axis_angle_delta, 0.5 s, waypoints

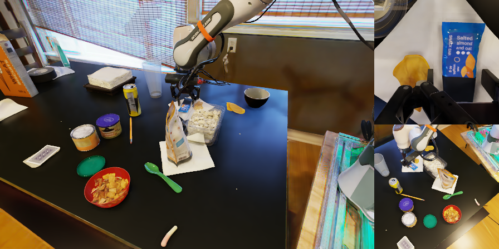R 687 -135 15, -1 2 -100, 93 37 0, 66. Camera 213 501 479, 48 -65 -59, -82 -58 -3

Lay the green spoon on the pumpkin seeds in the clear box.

position: -0.2 0.1 4.3; rotation: 0.92 -0.03 0.39 0.4; gripper: 4.2
